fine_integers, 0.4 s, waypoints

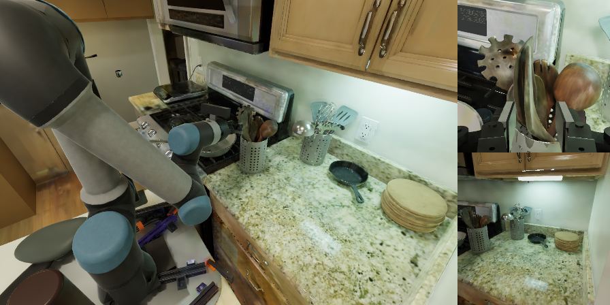R 490 154 287, 88 37 -30, 40 -92 4, 31. Camera 72 -381 664, 47 65 -59, 81 -59 0
48990,15373,28661,-23245,-5151,-17129,3097

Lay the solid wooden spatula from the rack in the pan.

53419,17502,27150,-23199,-5226,-17098,3109
